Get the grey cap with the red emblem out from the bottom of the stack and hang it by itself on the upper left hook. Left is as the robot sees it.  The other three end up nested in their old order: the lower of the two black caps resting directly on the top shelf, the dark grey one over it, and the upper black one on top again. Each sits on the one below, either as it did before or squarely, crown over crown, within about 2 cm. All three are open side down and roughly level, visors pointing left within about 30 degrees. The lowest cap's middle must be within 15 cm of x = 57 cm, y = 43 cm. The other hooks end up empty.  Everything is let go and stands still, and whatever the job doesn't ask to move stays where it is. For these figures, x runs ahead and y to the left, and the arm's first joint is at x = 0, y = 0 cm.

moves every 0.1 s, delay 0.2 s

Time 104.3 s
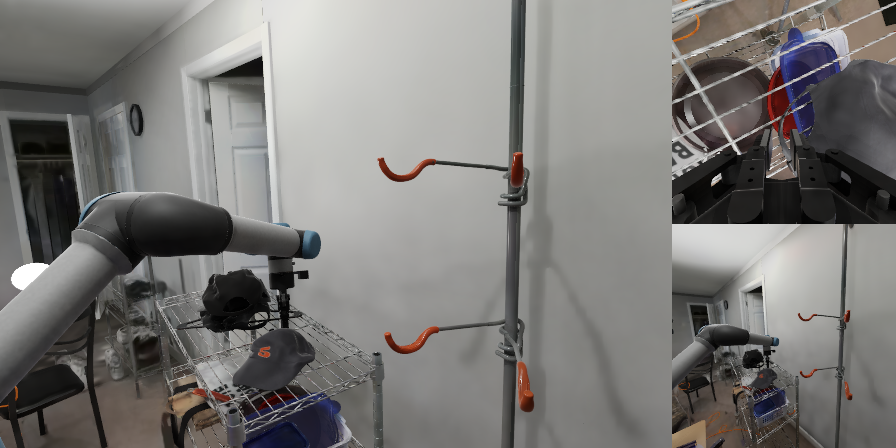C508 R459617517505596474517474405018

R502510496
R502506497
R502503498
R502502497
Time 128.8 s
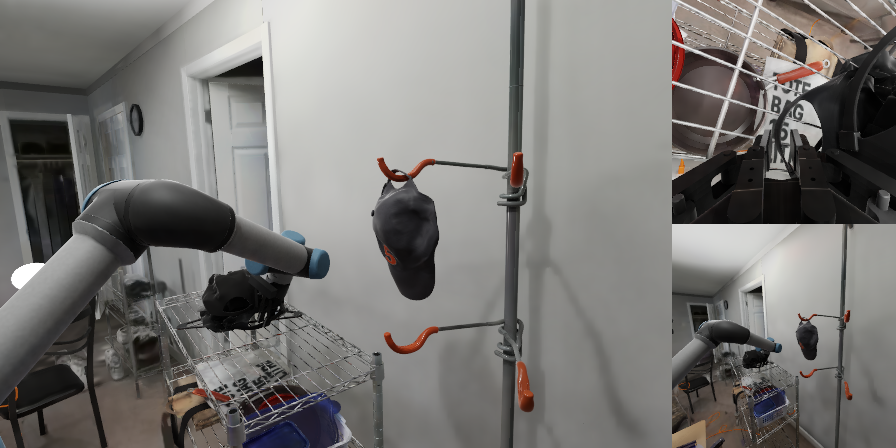C508 R439618533462590519426458553019

R499502498499500500482
R499502499499500500482
hold
R500501499500500500491
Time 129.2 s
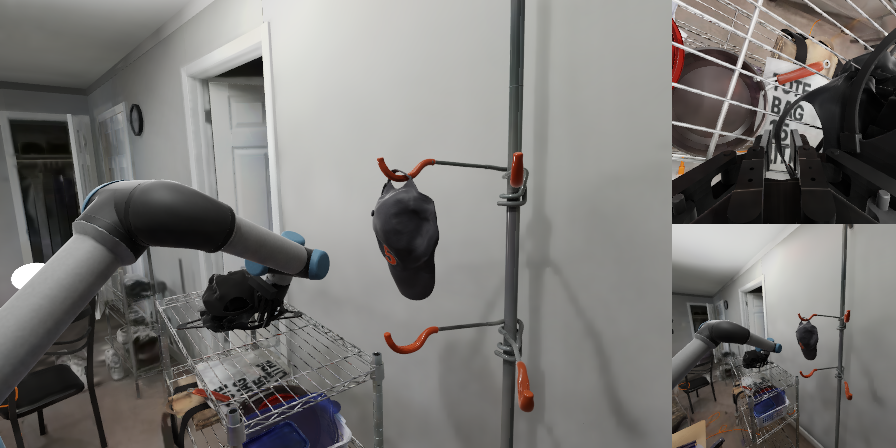C508 R439618533462591519426458553014

R500500500500500500492
R501499500500500500492
hold
R501498501
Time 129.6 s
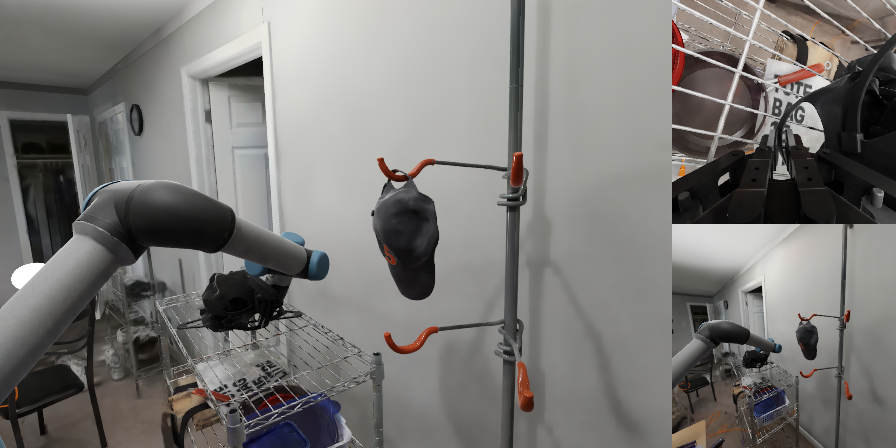C508 R439619533462591518426458553008

R501498501
R501498501
R501495501
R501492501
R501486501
R501481501501500501492
R501476501
R500473501502500502492
R501473501502500502492
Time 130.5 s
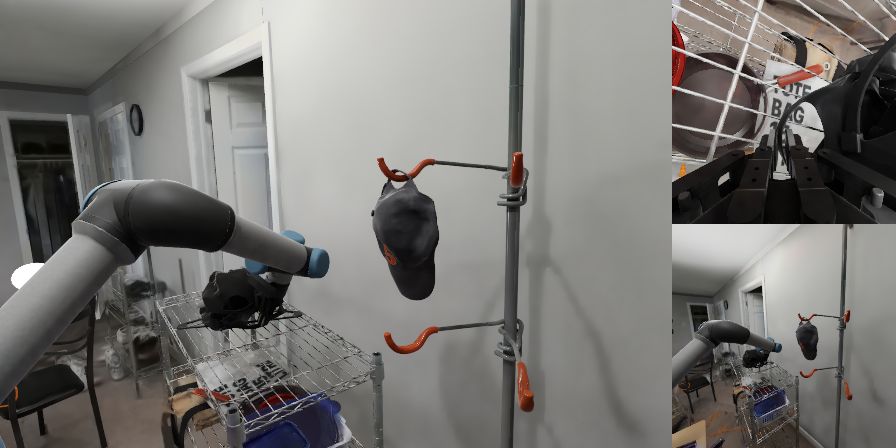C508 R438617533461591518427458553008

R501478501
R501484501
R502489501
R502492501
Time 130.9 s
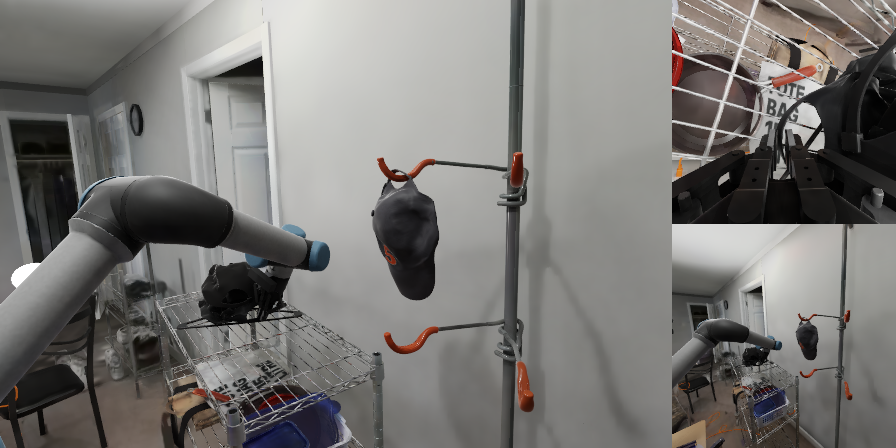C508 R438612533460590518427457553008

R502493501
R502494501
R502495501
R501496501
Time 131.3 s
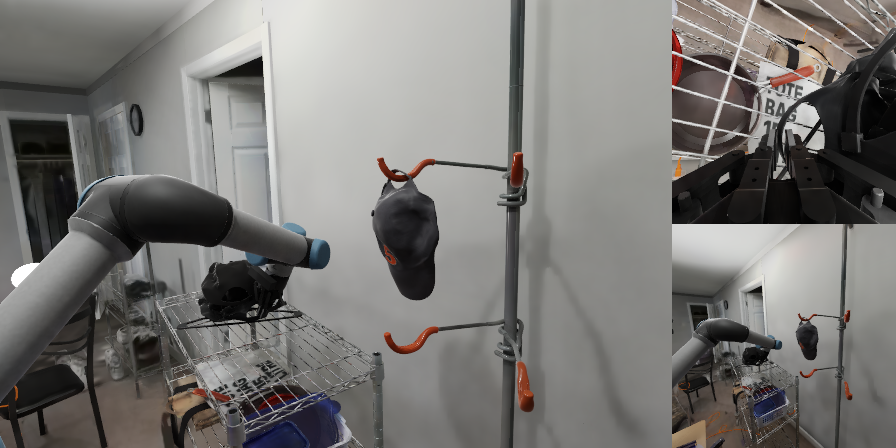C508 R438611533459589519427456553008

R501498500
hold
hold
hold
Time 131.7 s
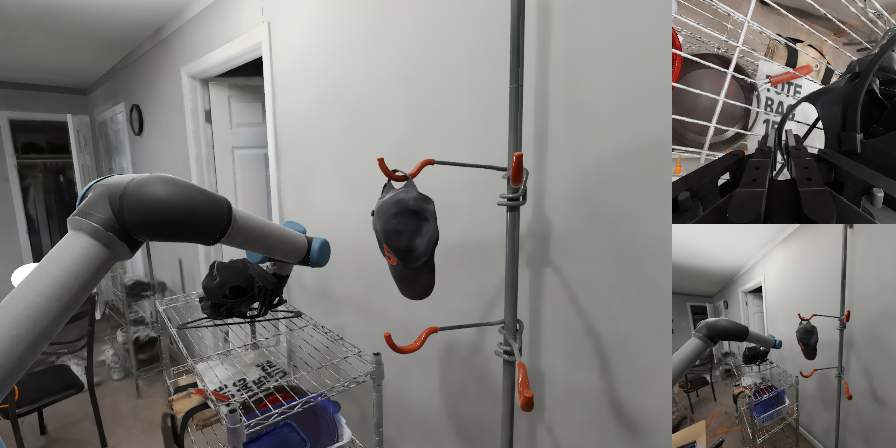C508 R439610533460589519427456553008

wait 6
R505502493
R520503473
R539505445498500500492
R557507413
R566508384497499501492
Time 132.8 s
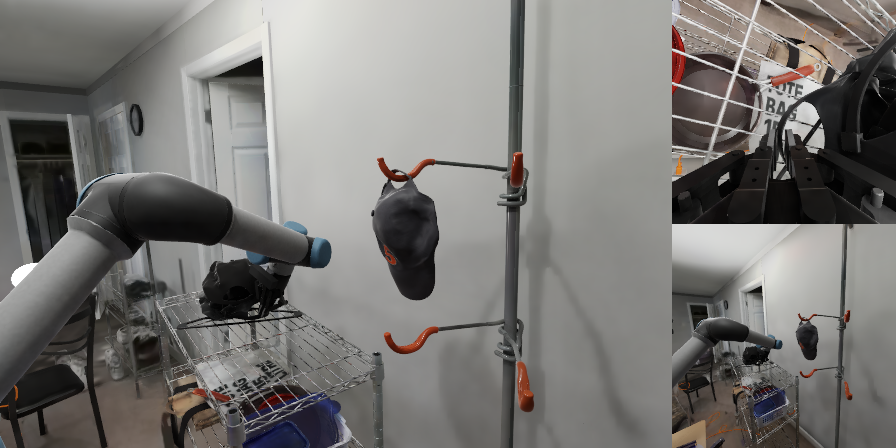C508 R440610531460589519427456553008

R553507402
R548508390497499501492
R539508388497499502492
R531508389498500502492
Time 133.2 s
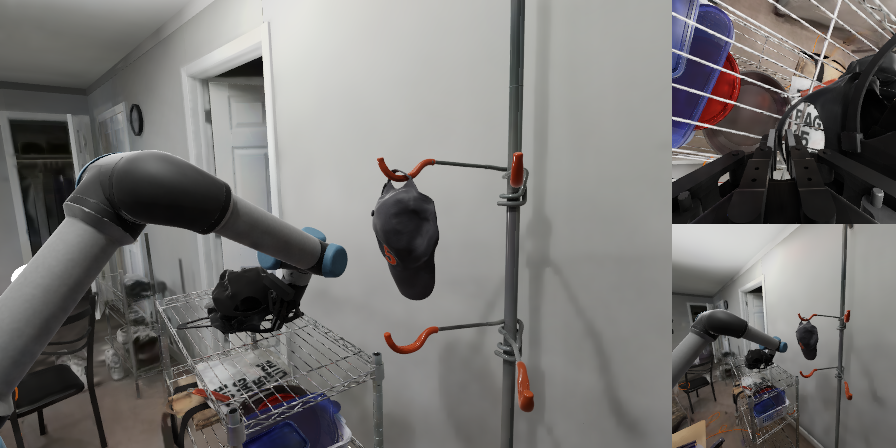C508 R454612508459590517427457553008

R522507406
R513504434
R507502460
R503501479
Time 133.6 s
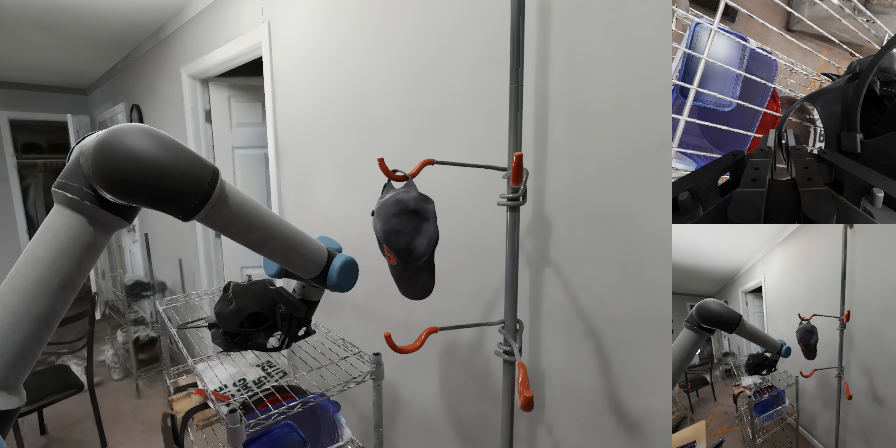C508 R462614483458589515428456554008

R502500490
R501500496
hold
hold
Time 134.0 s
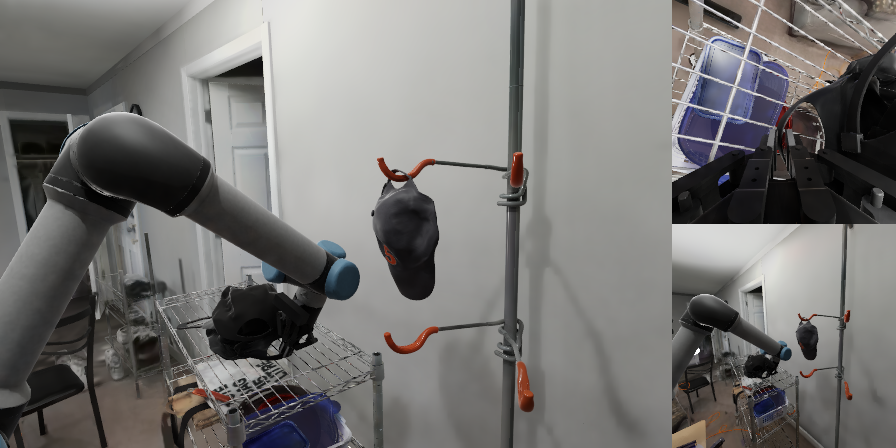C508 R463615476457589515428456554008

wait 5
R500504501499499499492
R499509501498499497492
R499513501497499496492
R499516501496500495492
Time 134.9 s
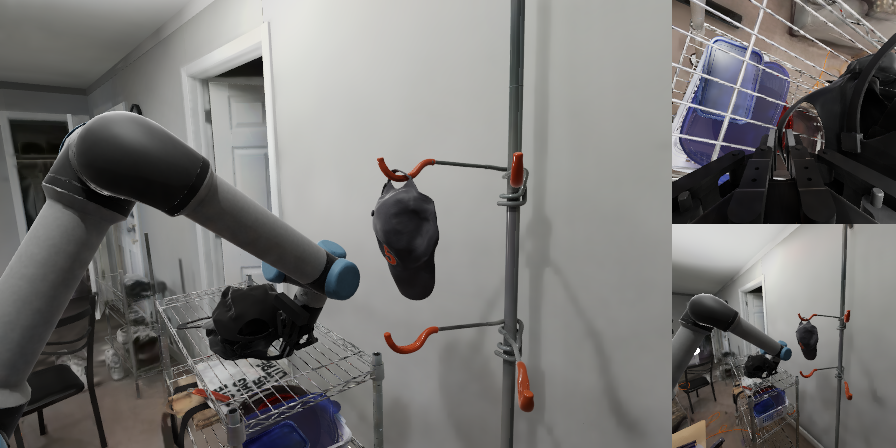C508 R463615475458589515428457554008

R499515500497500496492
R498513499498500498492
R498510499
R498508498
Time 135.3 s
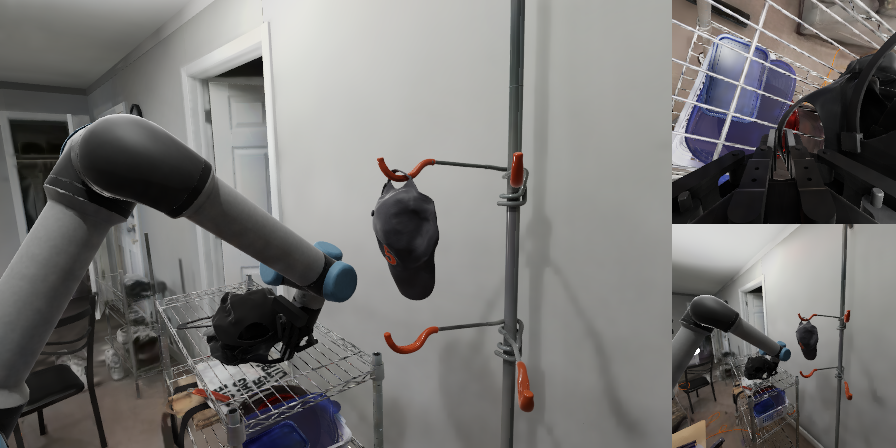C508 R464617476461591513426461555008

R498506498499500500514
R498505498499500500510
R498504498499500500510
R498504498499500500510
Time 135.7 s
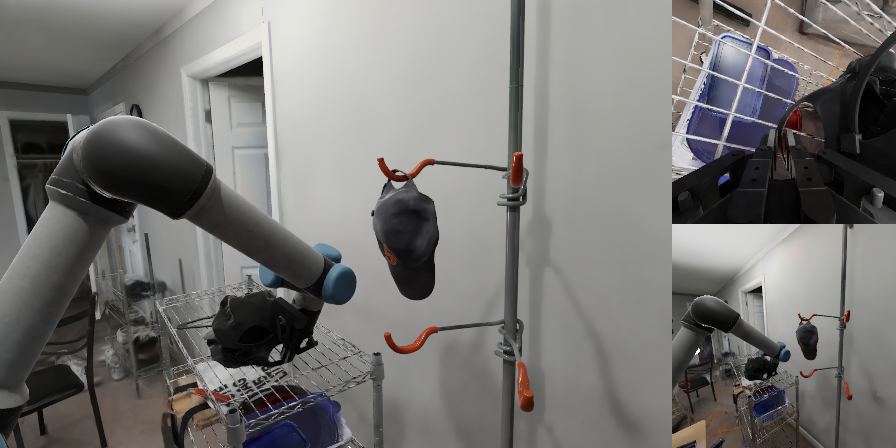C508 R464619476462592513426461555008

R498503498499500500505
R498503499
R498502499
hold
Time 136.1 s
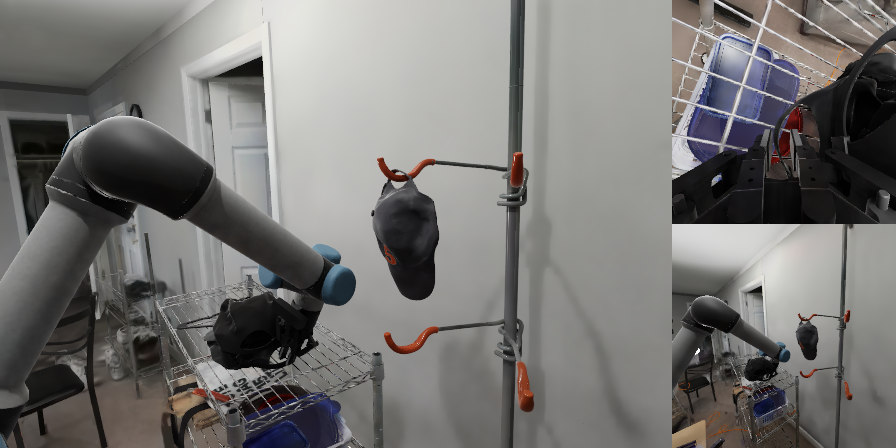C508 R464619476462592512426462555018

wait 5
R503494500
R504490499
R506485499
R509482498
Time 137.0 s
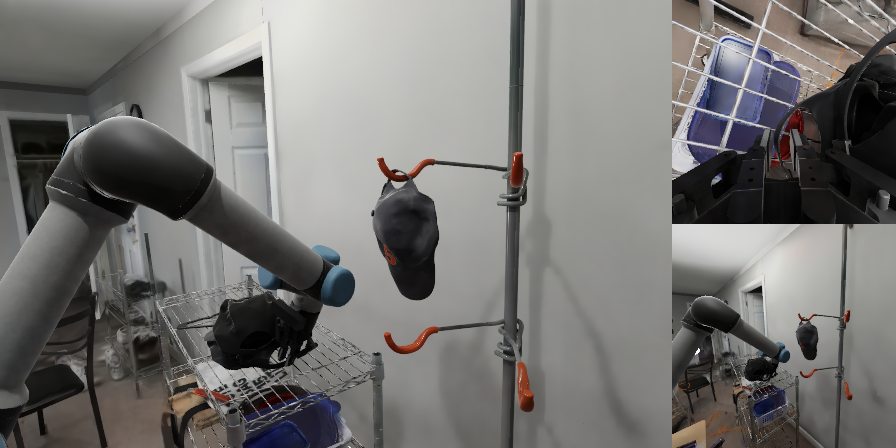C508 R463620475462592512426462555018

R511480498
R513479497501500498500
R515479496501500496500
R516479495502500495500
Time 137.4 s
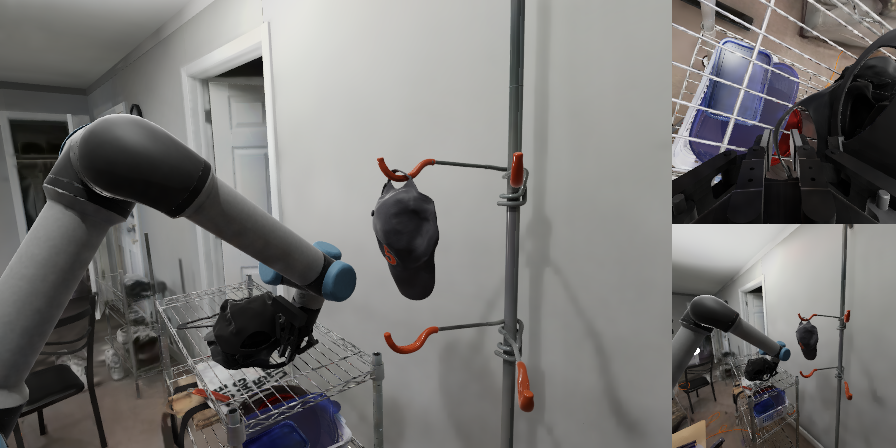C508 R464617475461592511426462555018

R517480495502500494500
R517480494502501494500
R517481494501501493500
R516481493501501493500
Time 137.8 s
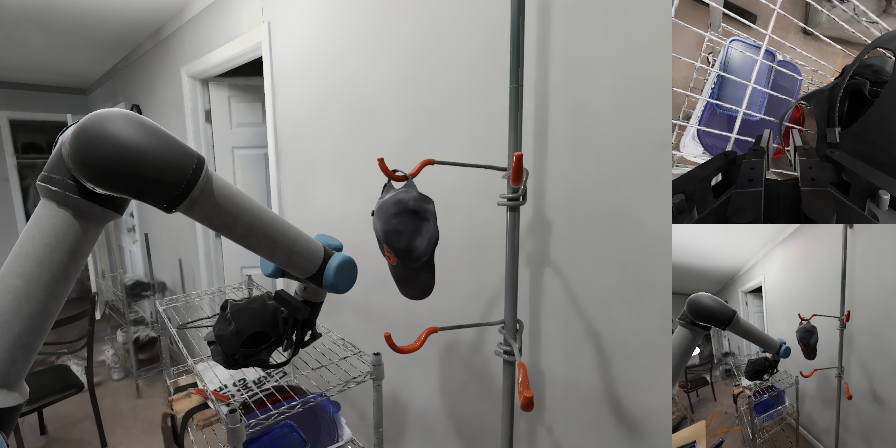C508 R467613474464593512425464555018

R516482492500501493506
R516482492500500493506
R516482492499500493518
R515481492499500492518
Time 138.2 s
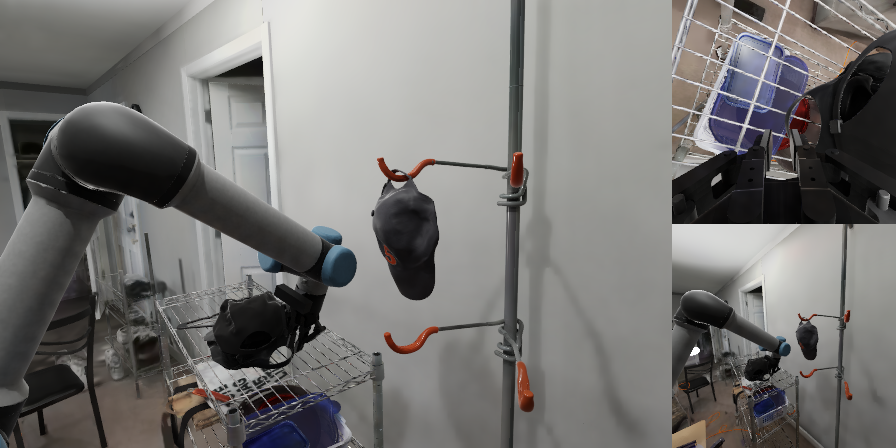C508 R470609473469594513423468555018

R515481492499501492526
R515480492499501492525
R515481492498501492528
R515481492498501492525
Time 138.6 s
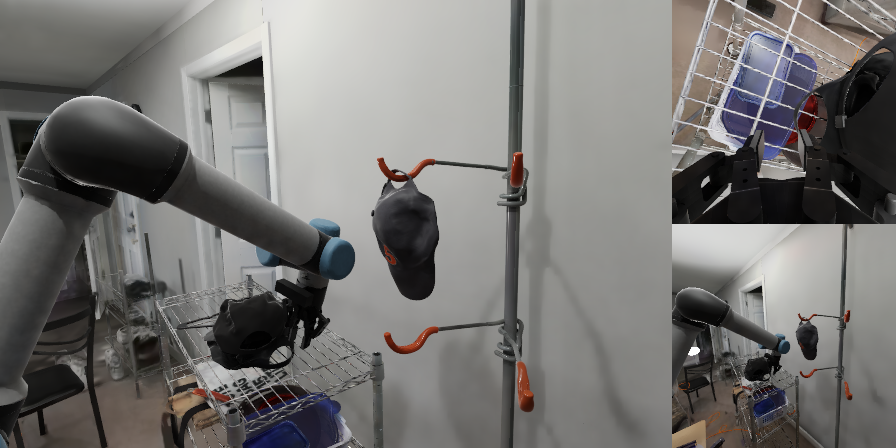C508 R473605471475596512421473555034

R515481492498501492529
R515480493498501492524
R515479493498501492528
R514479494498501492524
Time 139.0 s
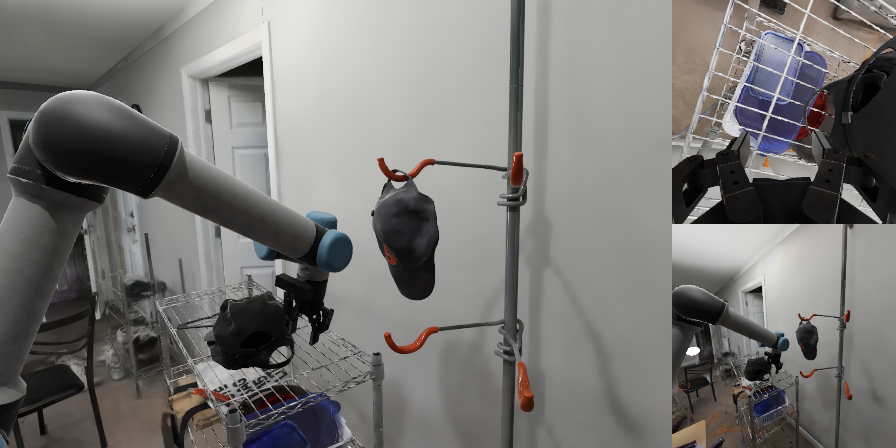C508 R476602469481598510420479556059

R511483496499501494516
R508487497499500495512
R506490499500500497500
R504492500
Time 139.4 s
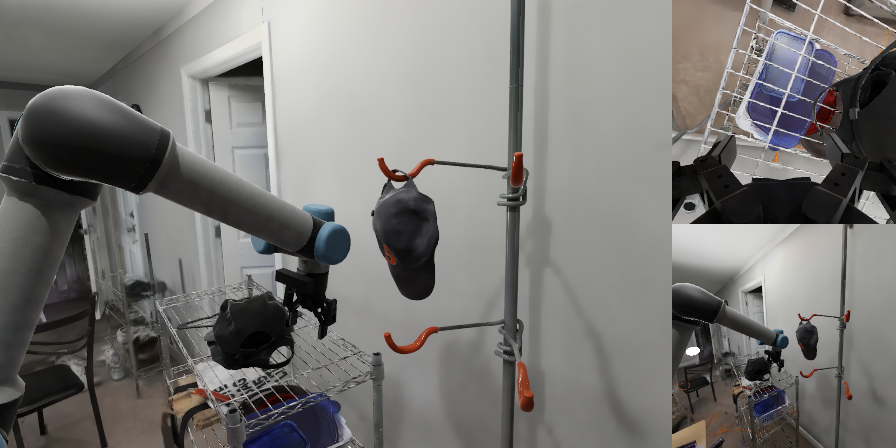C508 R479598467486599508420484557083

R504493501
R503494501
R503495501
R502497501
